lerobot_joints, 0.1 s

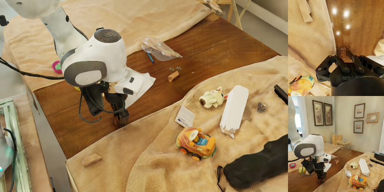R joints -10 9 3 -155 -4 166 -4, 410 -42 21, 3 0 -100, -2 100 0, 45. Camera 223 -638 777, 30 63 -72, 90 -43 0
{"j1.pos": -10.3, "j2.pos": 9.0, "j3.pos": 3.4, "j4.pos": -154.9, "j5.pos": -3.5, "j6.pos": 166.0, "j7.pos": -3.9, "grip.pos": 51}

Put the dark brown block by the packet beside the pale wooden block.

{"j1.pos": -10.2, "j2.pos": 2.5, "j3.pos": 4.7, "j4.pos": -152.6, "j5.pos": -1.6, "j6.pos": 156.2, "j7.pos": -5.2, "grip.pos": 51}
